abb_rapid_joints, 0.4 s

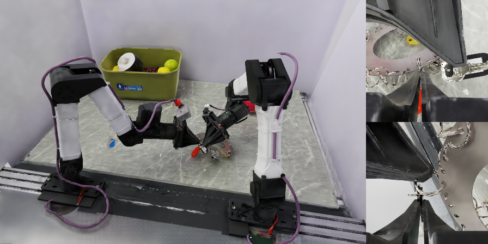R joints 16 117 73 -75 -59 -27, 195 -106 94, -49 75 -45, 16 -43 -89, 4. L joints -55 102 30 60 15 3, 211 -75 90, 33 -93 -19, -94 -34 1, 2. Camera -452 -143 705, 77 14 -62, 17 -98 0
T_ROB_R: MoveAbsJ [16.0,117.2,72.6,-74.5,-59.3,-27.2], vmax, fine, tool0;
T_ROB_R: g_MoveTo 3.8;
T_ROB_L: MoveAbsJ [-55.3,101.9,29.9,60.0,14.7,2.5], vmax, fine, tool0;
T_ROB_L: g_MoveTo 2.4;

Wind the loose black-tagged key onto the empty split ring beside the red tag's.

T_ROB_R: MoveAbsJ [16.1,117.2,72.5,-74.0,-59.4,-26.8], vmax, fine, tool0;
T_ROB_R: g_MoveTo 0.0;
T_ROB_L: MoveAbsJ [-55.1,102.6,31.3,58.3,17.7,3.3], vmax, fine, tool0;
T_ROB_L: g_MoveTo 0.0;
